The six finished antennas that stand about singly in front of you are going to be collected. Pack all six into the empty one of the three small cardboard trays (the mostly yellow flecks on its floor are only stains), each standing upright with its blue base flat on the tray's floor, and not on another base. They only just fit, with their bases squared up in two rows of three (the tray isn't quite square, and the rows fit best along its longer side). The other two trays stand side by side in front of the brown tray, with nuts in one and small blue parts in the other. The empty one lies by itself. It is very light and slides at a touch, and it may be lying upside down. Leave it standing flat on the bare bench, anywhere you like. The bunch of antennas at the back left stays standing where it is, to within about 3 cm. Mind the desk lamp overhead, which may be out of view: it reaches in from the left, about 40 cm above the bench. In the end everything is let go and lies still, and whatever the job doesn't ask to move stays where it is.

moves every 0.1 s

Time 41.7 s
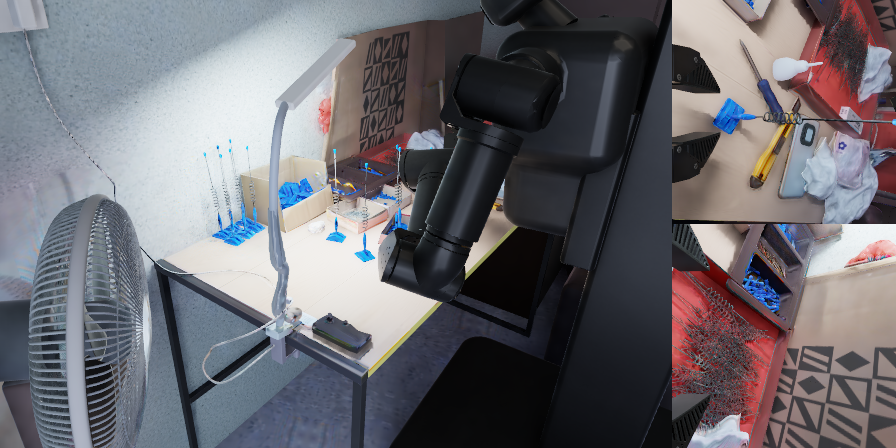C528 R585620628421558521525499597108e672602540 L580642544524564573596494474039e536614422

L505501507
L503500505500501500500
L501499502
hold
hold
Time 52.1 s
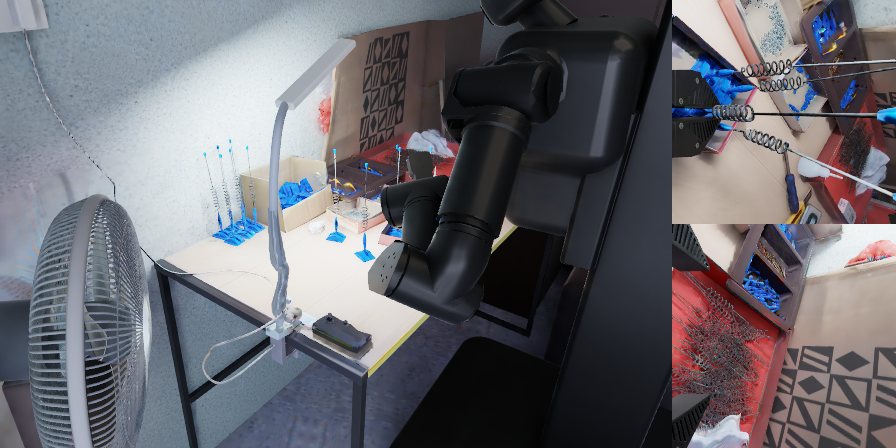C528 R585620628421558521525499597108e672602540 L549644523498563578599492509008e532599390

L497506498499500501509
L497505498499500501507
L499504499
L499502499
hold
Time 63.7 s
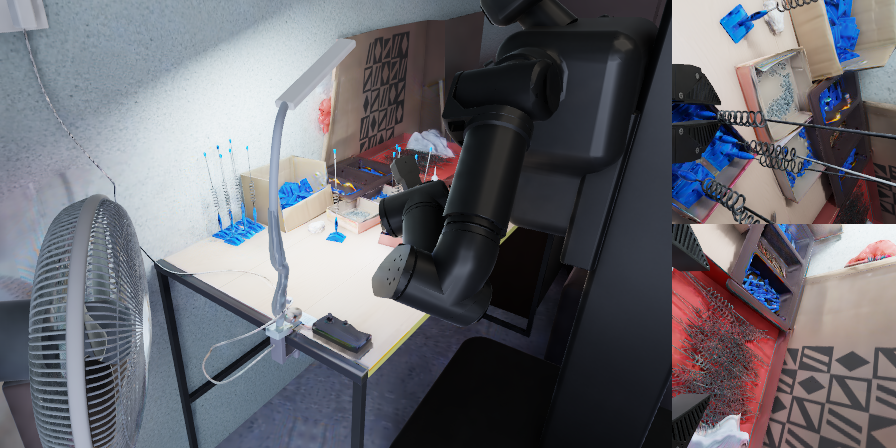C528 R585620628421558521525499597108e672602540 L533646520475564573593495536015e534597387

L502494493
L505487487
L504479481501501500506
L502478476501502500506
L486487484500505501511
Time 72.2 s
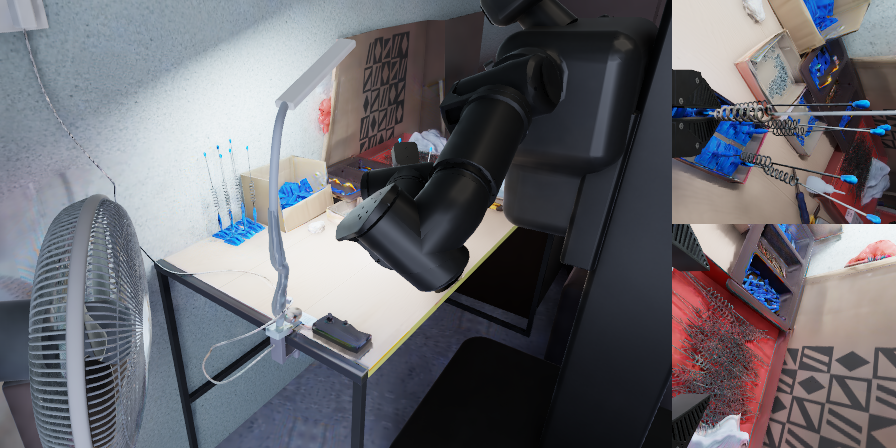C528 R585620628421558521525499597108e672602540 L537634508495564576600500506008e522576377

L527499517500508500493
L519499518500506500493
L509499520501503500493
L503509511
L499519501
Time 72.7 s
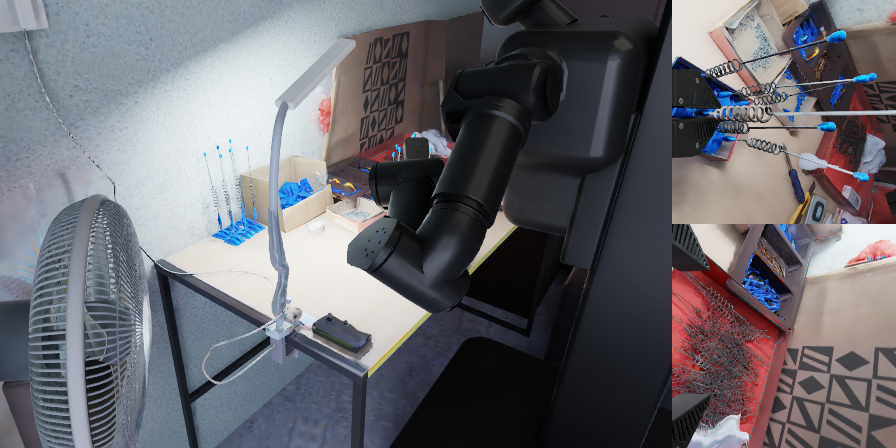C528 R585620628421558521525499597108e672602540 L544635516500563578600501499008e525588383

L500518496
L501516495
L501515495
L502517494
L501514495
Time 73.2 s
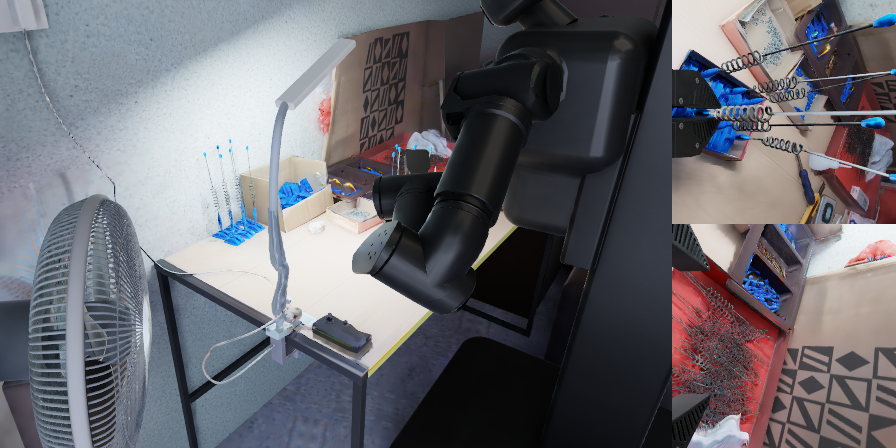C528 R585620628421558521525499597108e672602540 L545641515500563578600500499008e527588382

L500512496
L500512496
L500513496
L500510497
L499508497
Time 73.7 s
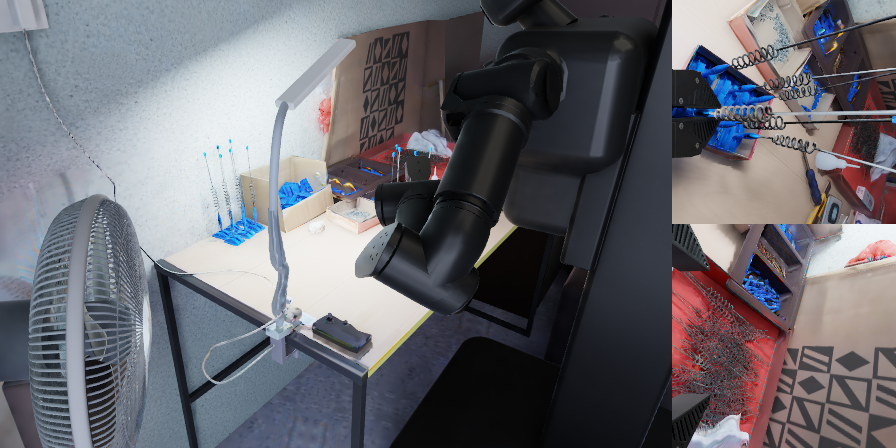C528 R585620628421558521525499597108e672602540 L545644514501563577600500499008e527588382

L499508498
L499508498
L499506498e496498501
L499505499499500500514e496498501
L498505498499500500509
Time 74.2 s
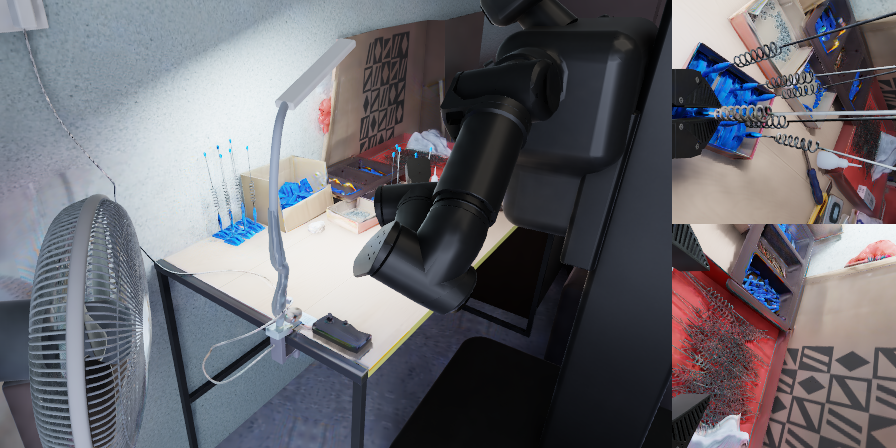C528 R585620628421558521525499597108e672602540 L546644514501563577600500499012e527588382

L498505498499500500506
L498505497
L498503498
L499502499
hold
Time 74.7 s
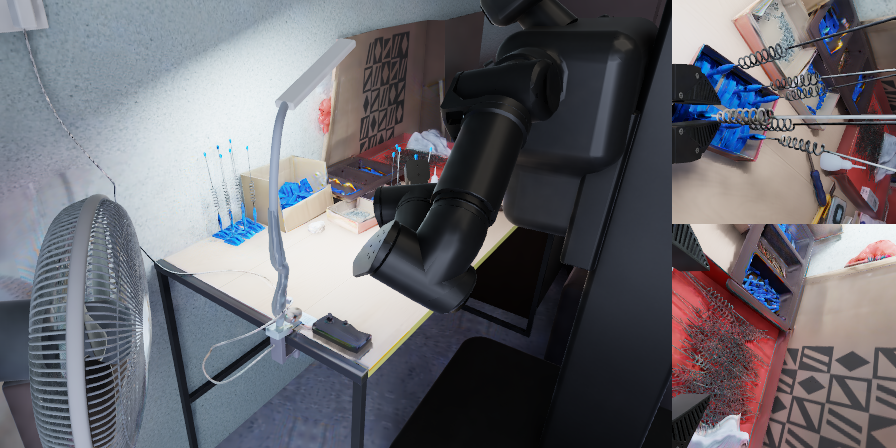C528 R585620628421558521525499597108e672602540 L545646514501564577600500499016e526587381

hold
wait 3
L500495494
L500489488
L501482484
L502479481
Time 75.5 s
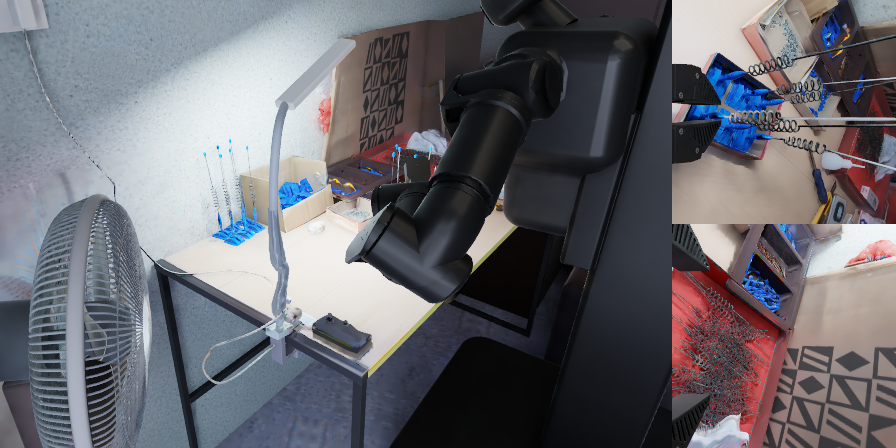C528 R585620628421558521525499597108e672602540 L544642508501565576600500499016e522578378

L498478475501500500517
L494477471501500500517
L495484477500501500530
L500491487499501500523
L500493492500501500515
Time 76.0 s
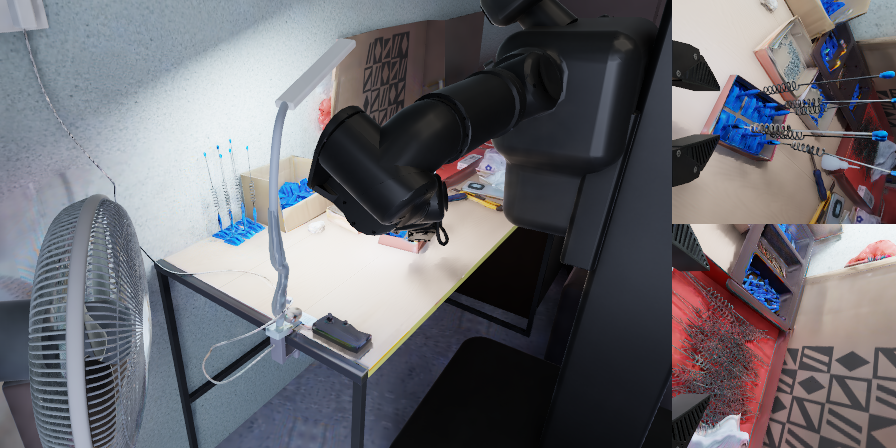C528 R585620628421558521525499597108e672602540 L541635497500565576600501500044e510552377

L501493494501501499506
L500496494
L499497494
L498497494
L497497494
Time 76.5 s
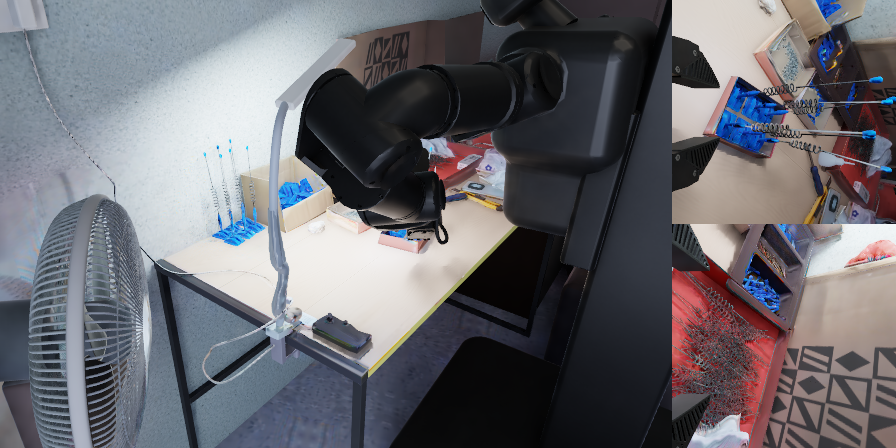C528 R585620628421558521525499597108e672602540 L540632494501564577600500499049e506543381

L498498496
L499500498
hold
hold
hold
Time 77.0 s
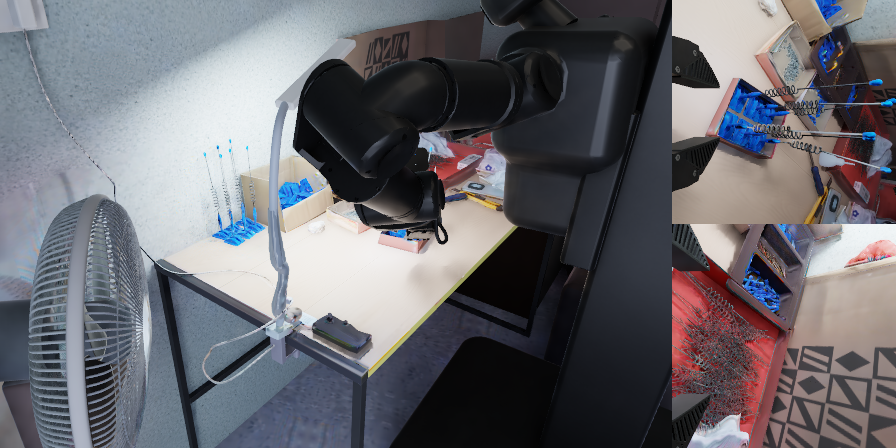C528 R585620628421558521525499597108e672602540 L540632494501564577600500499049e505540382

hold
hold
hold
hold
hold
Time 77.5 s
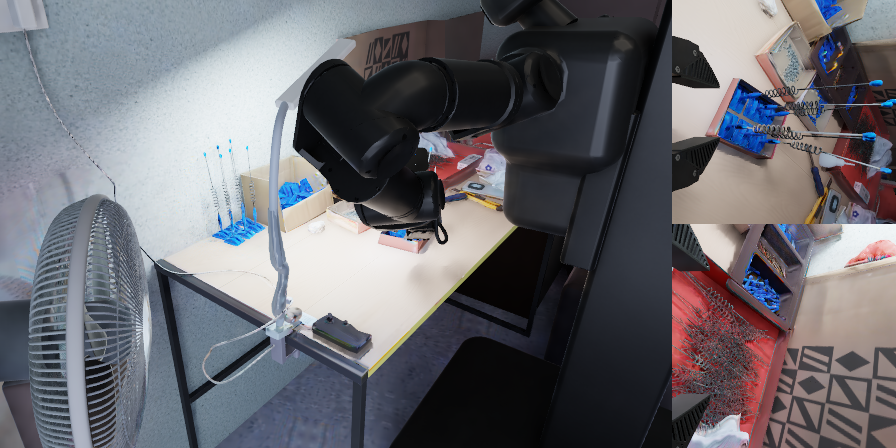C528 R585620628421558521525499597108e672602540 L540632494501564577600500499049e505540382

hold
hold
hold
hold
hold
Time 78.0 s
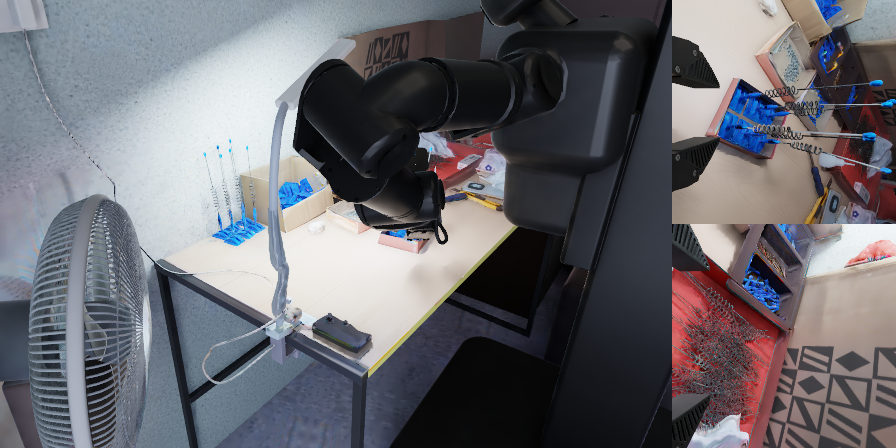C528 R585620628421558521525499597108e672602540 L540632494501564577600500499049e505540382

done
